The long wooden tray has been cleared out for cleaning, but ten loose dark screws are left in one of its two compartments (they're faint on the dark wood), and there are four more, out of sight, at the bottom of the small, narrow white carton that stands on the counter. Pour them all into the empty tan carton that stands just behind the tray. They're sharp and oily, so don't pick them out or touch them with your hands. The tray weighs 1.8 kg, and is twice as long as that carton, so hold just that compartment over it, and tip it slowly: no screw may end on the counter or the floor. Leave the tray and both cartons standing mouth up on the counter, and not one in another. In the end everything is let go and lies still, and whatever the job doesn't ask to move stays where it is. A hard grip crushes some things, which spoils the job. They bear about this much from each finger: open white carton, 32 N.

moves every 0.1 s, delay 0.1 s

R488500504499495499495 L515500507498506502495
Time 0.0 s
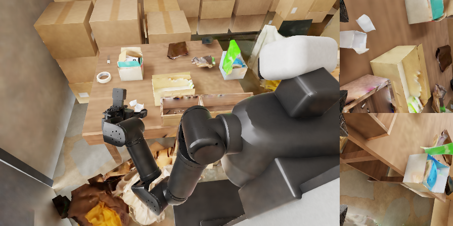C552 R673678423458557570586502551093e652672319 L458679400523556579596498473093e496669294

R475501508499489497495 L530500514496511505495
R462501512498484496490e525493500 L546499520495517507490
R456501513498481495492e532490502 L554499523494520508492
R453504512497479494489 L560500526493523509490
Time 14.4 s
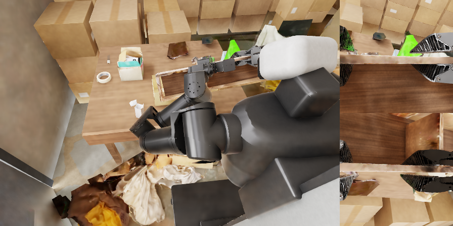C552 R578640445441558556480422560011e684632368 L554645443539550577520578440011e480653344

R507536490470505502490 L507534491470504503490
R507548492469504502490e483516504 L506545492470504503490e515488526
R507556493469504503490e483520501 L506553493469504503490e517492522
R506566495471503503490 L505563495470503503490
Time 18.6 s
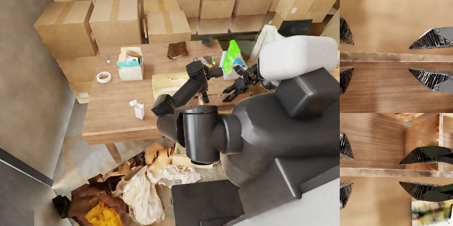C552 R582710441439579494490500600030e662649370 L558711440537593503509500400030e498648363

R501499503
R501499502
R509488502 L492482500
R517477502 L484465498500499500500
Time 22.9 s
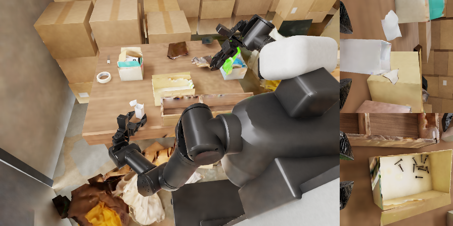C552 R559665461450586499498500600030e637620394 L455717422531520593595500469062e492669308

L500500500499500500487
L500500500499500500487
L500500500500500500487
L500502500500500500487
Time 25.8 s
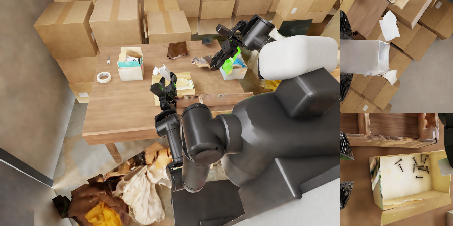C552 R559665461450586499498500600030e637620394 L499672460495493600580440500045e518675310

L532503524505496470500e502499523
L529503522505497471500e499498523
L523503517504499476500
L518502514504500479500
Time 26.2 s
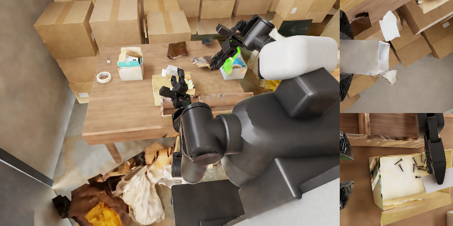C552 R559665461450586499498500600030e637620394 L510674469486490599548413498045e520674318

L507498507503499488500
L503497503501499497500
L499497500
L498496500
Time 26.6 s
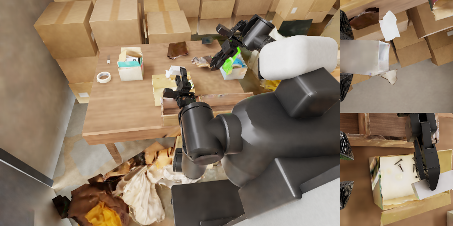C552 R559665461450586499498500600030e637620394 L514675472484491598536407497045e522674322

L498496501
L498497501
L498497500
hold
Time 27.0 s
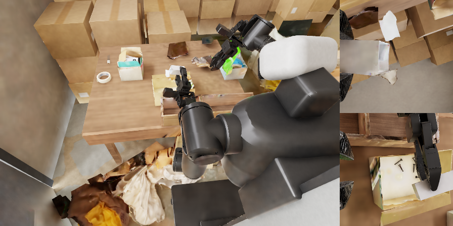C552 R559665461450586499498500600030e637620394 L514674472484490598536407496045e522674322

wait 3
L500500500501501492500
L500501500503502485500
L500500500504502481500
L500501500503502479500e494500500
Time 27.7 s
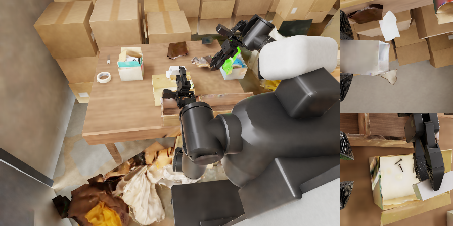C552 R559665461450586499498500600030e637620394 L513674472484490598521403493045e522674322

L501499500503503478500e494500499
L502498500504503478500
L501497500505503477500
L499500499504502477500e497500499
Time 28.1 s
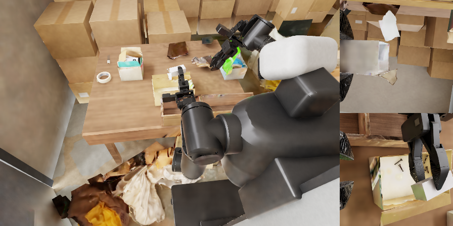C552 R559665461450586499498500600030e637620394 L514674472484490598488401488045e521674322

L499500499504502478500e494500499
L501499500504503478500
L502498500504503477500
L498499500504502477500
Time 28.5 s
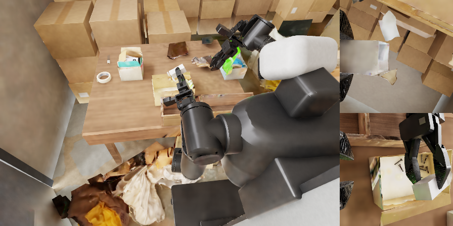C552 R559665461450586499498500600030e637620394 L514674472484490598456412484045e520674321

L499499500504502477500e495500500
L499500500504502477500e493500500
L501499500504503478500
L501498500504503478500
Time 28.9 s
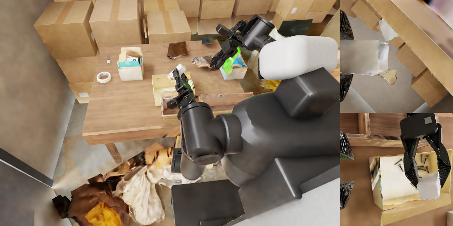C552 R559665461450586499498500600030e637620394 L513674472484490598428433481045e520674321

L499500500503502477500
L499502500503502477500e495500500
L500501500504502479500e493500501
L500500500504503481500
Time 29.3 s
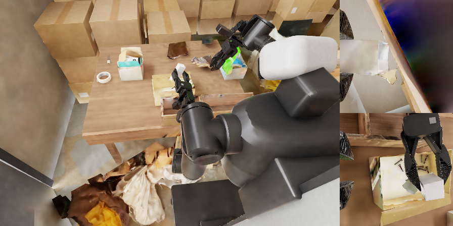C552 R559665461450586499498500600030e637620394 L513674471484490598409462481045e521674321

L501499501502502489500
hold
hold
hold
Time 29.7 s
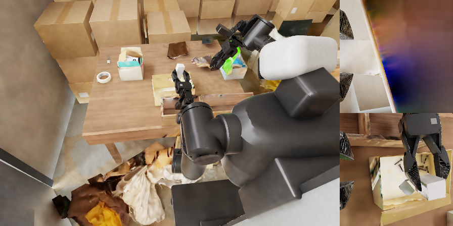C552 R559665461450586499498500600030e637620394 L513673472484490598405475482045e520674321

hold
L500498500498498513500
L501496499496497526500
L501492498495497535500e468498500
L501491497494497540500e461496502
L501490495493499545500
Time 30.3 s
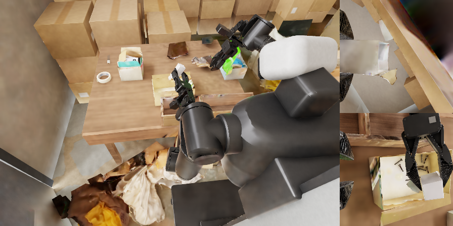C552 R559665461450586499498500600030e637620394 L512673471483491598423439481045e513673321

L501491494493500545500
L495494491492501545500
L492495489492502545500
L487496486493503545500
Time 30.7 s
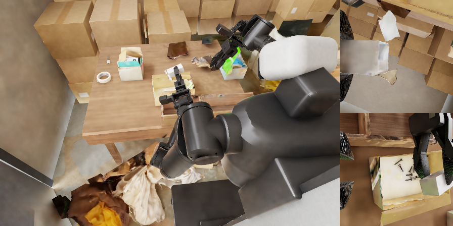C552 R559665461450586499498500600030e637620394 L510670468488493599476403490045e497670321

L484498484493504546500
L479500480494504546500
L475501478495505546500e451469484
L469506473494506546500
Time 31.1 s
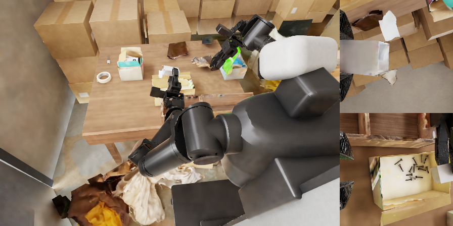C552 R559665461450586499498500600030e637620394 L503669462496497600541409498045e477660318

L463508469494506546500
L457509465496508545500
L455514461496510544500
L451521459496511540500
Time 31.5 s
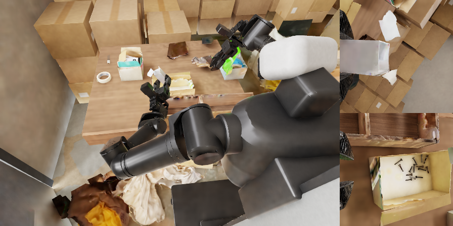C552 R559665461450586499498500600030e637620394 L488671449506503600587451496045e458641310

L449523459497512536500e476448485
L450531459496512528500e486464489
L450536461496511521500
L456545466494512513500
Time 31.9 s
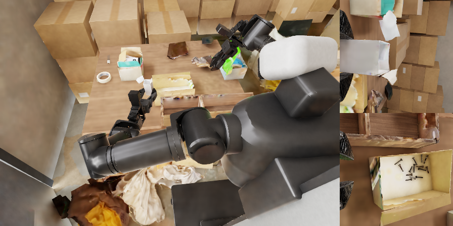C552 R559665461450586499498500600030e637620394 L469680434520511597598493480045e449624305

L462553470492511506500
L472556479495505502500
L481555488
L492545494
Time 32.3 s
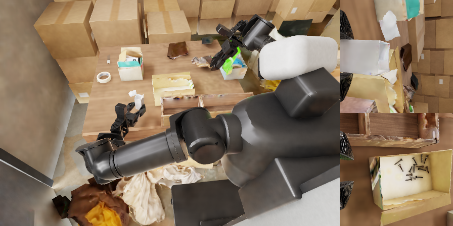C552 R559665461450586499498500600030e637620394 L457700423531520593595500468045e452631303

L495534498
L498521501
L499517501
L499513500
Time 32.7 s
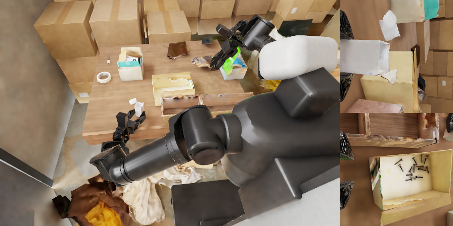C552 R559665461450586499498500600030e637620394 L455713422531520593595500469045e460644305

L500511500
L501506500
L501502500
hold
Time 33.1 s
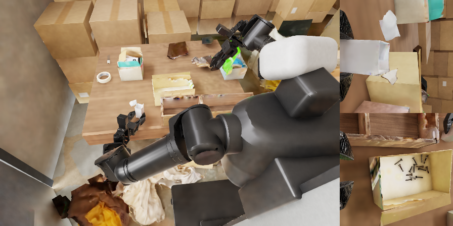C552 R559665461450586499498500600030e637620394 L455716422530520593595500469045e463648307

hold
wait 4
L500500500500500500531
L500500500500500500531
L500500500500500500525
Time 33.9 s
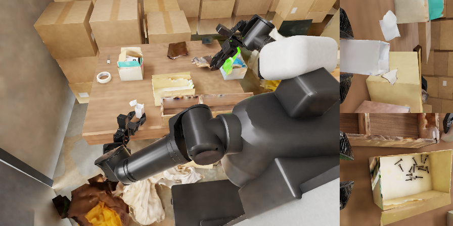C552 R559665461450586499498500600030e637620394 L455716422530520593595500469058e463648307

L500500500500500500510
hold
hold
hold
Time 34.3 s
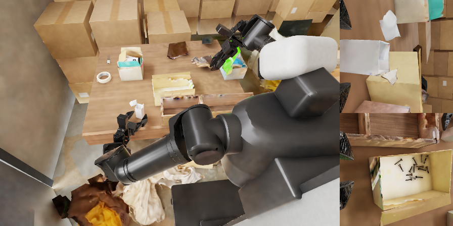C552 R559665461450586499498500600030e637620394 L455716422530520593595500469075e462647307

hold
L496497489
L493495478
L488491468
L488488464
L487484464
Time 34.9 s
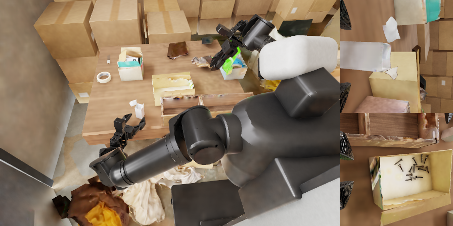C552 R559665461450586499498500600030e637620394 L452713413530520593595500469075e459643302

L489482465
L491480471
L493481476
L496489487
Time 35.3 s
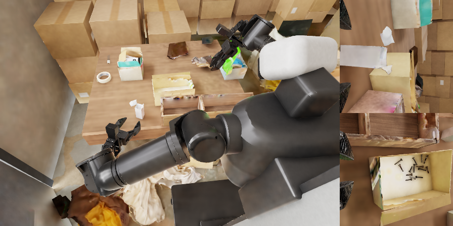C552 R559665461450586499498500600030e637620394 L448705401530520593595500469075e454633296

L499498495
hold
hold
hold
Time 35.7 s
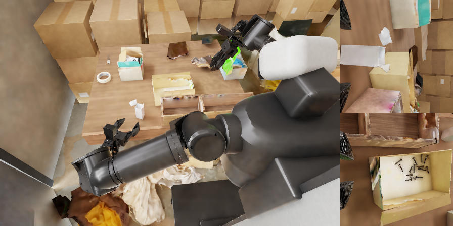C552 R559665461450586499498500600030e637620394 L447704399531520593595500468075e452629295

hold
hold
hold
hold
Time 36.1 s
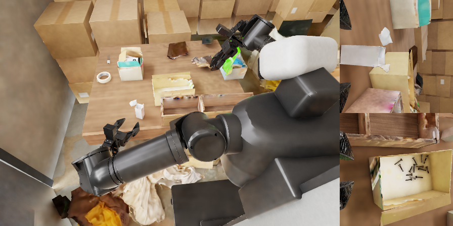C552 R559665461450586499498500600030e637620394 L447704399531520593595500469075e452629295

hold
hold
hold
hold
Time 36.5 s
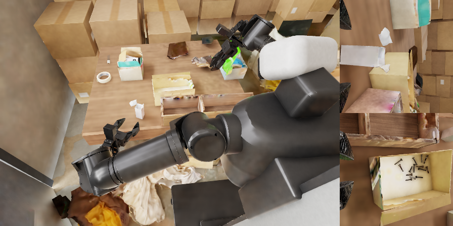C552 R559665461450586499498500600030e637620394 L447704399531520593595500469075e452629295

hold
hold
hold
hold
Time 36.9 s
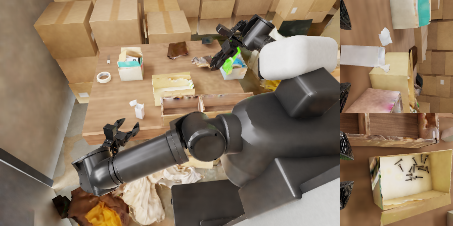C552 R559665461450586499498500600030e637620394 L447704399531520593595500469075e452629295

done
